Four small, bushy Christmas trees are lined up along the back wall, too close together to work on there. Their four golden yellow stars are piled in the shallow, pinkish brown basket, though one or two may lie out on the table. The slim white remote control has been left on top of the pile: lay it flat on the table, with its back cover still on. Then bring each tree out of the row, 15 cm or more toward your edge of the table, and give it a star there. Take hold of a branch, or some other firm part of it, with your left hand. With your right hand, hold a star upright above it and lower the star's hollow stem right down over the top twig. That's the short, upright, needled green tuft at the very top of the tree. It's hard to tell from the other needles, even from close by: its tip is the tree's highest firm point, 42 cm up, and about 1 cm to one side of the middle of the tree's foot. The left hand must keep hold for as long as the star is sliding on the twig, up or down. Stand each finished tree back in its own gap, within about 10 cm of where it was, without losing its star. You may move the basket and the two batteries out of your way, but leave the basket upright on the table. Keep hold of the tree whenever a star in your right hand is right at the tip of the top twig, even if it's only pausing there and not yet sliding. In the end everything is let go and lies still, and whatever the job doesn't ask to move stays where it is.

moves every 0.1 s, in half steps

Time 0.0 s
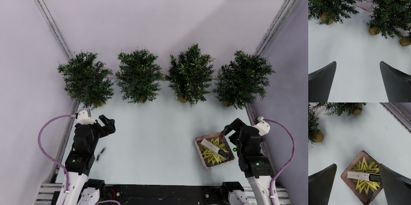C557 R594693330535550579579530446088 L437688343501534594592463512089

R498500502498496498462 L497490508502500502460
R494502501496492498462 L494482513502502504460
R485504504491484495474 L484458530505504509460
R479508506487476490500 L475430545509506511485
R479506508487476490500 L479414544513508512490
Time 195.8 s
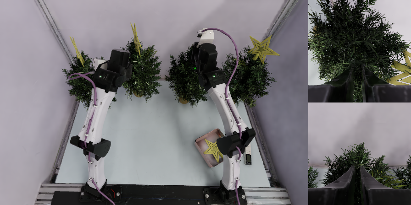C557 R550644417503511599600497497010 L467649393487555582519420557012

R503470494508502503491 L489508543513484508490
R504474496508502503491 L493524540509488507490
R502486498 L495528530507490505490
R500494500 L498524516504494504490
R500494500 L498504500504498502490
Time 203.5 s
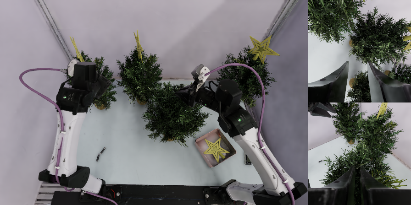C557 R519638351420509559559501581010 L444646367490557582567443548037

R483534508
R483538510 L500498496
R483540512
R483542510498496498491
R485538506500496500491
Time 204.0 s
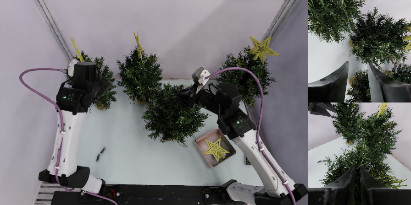C557 R519641351420507559559500581010 L444646367490557582567443548037

R487534507
R485528506
R485522510
R483524510
R483528510
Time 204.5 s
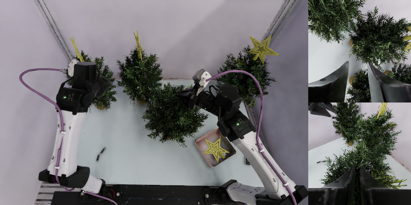C557 R519641350420505559559499581010 L444646367490557581567443548037

R483530510
R485528510 L500496498
R487522509 L500496500
R491518509 L500496500
R493516507 L500496500
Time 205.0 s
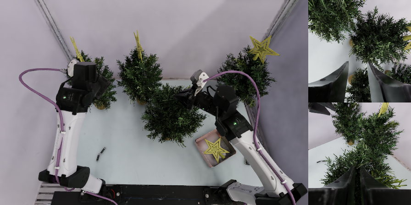C557 R518643351419506559559499581010 L444646367490557582567443548037

R496512504
R498506500
hold
hold
hold
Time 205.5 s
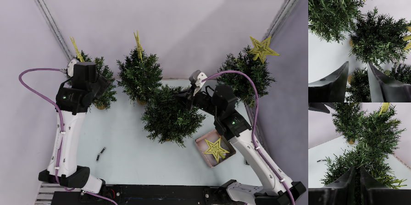C557 R517644351419507558558500582010 L444646367490557582567443548037

hold
hold
R500516502494502495526 L509502495500504498500
R500536502489502493526 L517502492498508496500
R502530500487502492523 L541508478497518492500
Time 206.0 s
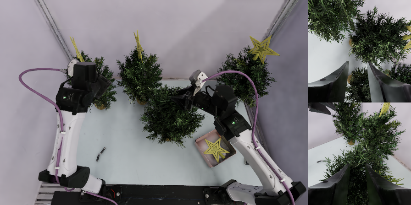C557 R517644351418506558558499582033 L445646367491557582567443548037

R506532499485502492500 L560512467494528485500
R517520490485502492500 L580516455490536483500
R528508481485502492500 L592522448488542479500
R533502480485502492500 L582526455488536483500
R553492462483506490500 L580532455486536482500
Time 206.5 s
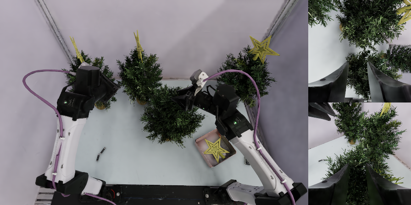C557 R518642350418507557557500582034 L458647360513559579569437536037

R570488450479510488500 L580526455486536482500
R573494444477510487500 L575524456486534482500
R579514441474512483500 L574520454488534483500
R581542441468512478500 L572520452486534482500
R587566442461514473500 L572518448486536480500
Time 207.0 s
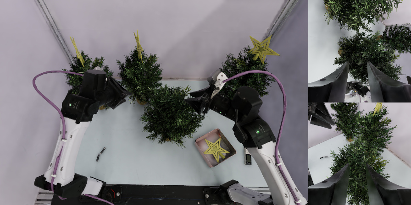C557 R531636342422511562562500578034 L470649353534562571569432526037

R566564453465510476500 L555514460490528485500
R564574453463510476500 L553516460490528485500
R564584453463510474500 L555514458492528485500
R576596448459512471500 L566512451490532483500
R564582455465510476500 L557508462494528485500
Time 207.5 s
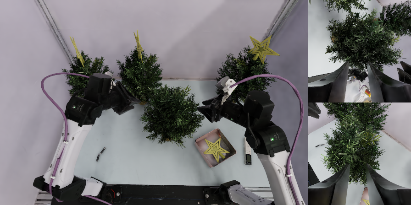C557 R543643336430527566569502573034 L479651345549563560567428520037

R558590452463508476495 L552504468494526485500
R556598454461508475495 L548506471494524485500
R564612455457510473500 L552508466494526485500
R553602460460508477500 L543508473495522487500
R551610460457506475500 L535506478497518490500
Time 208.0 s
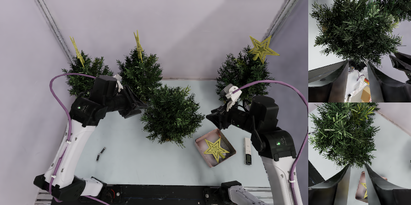C557 R552652332437541567573501568030 L486651340560561551564425515037

R551616460457506475500 L526502483499514492500
R559626458453508472500 L526504485499512492500
R549610461458508477500 L522506486499510494500
R549606461458508477500 L517506490499508494500
R553608462459508475500 L513504493498506496500
